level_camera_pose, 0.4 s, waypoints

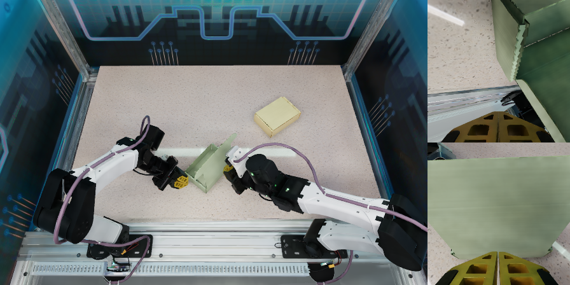R 42 817 377, -63 55 55, 66 0 75, 0. L -95 861 351, 70 70 -16, 60 -44 67, 0. Camera 946, 0 86 50, 100 0 0
R511704344437555555566500575000 L476715338570570484560456567000

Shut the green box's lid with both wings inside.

R510705344 L485714342574567489555450567000
